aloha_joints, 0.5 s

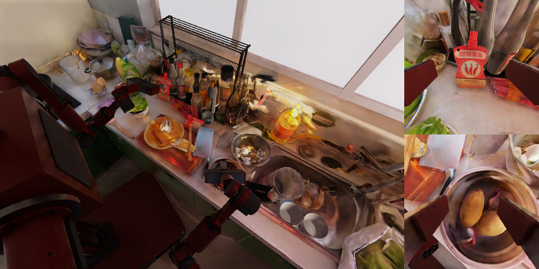R joints 131 -79 -94 -86 40 103 -38, 527 -228 96, 32 46 -83, 80 -60 -2, 66. L joints -93 -97 126 -124 55 89 -40, 543 410 173, 78 40 -48, 45 -89 -2, 92. Camera 252 -449 910, 33 45 -83, 80 -60 0
[-1.619, -1.694, 2.196, -2.162, 0.954, 1.551, -0.703, 1.00, 2.294, -1.386, -1.633, -1.509, 0.694, 1.798, -0.660, 0.71]

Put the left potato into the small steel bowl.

[-1.619, -1.694, 2.196, -2.162, 0.954, 1.551, -0.703, 1.00, 2.405, -1.355, -1.558, -1.641, 0.758, 2.037, -0.565, 0.70]
